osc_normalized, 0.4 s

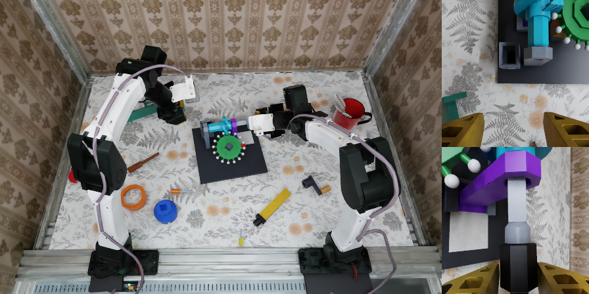R 424 -105 119, 46 61 -65, 75 13 65, 27. L 412 136 193, 15 -43 -89, -98 -19 -7, 44. Camera -161 0 965, 50 2 -87, 0 -100 -2

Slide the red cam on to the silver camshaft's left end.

[0.000, 0.000, 0.000, 0.000, 0.000, 0.000, 0.46, 0.001, 0.283, -0.039, 0.123, -0.041, 0.045, 0.05]
